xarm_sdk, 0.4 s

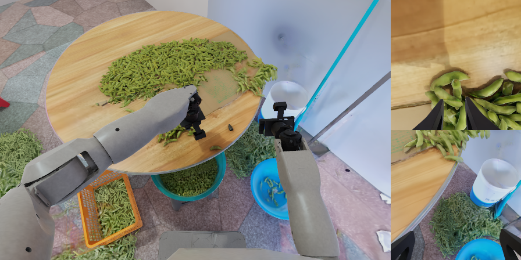R 601 -280 88, 80 -8 -60, 0 -99 14, 89. L 578 71 61, 1 0 -100, -39 92 0, 23. Base. Camera 161 59 795, 48 -1 -88, 0 -100 1
right.set_servo_cartesian([601.5, -280.4, 88.0, 167.2, -52.1, 10.3])
right.set_gripper_position(842)
left.set_servo_cartesian([578.3, 70.6, 61.0, -179.8, 0.3, -156.8])
left.set_gripper_position(213)
base.move(0.0, 0.0, 0.0)

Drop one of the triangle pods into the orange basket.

left.set_servo_cartesian([577.2, 71.0, 59.5, -179.9, 0.3, -156.8])
left.set_gripper_position(226)
